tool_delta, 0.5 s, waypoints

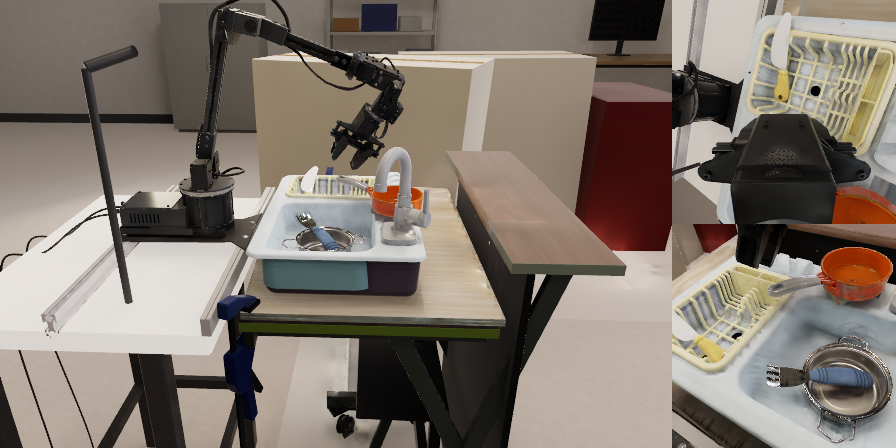R 17 258 934, -53 83 17, 85 49 21, 36. Camera 421, 0 39 92, 100 1 0

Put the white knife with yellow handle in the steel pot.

R526506554504502508497
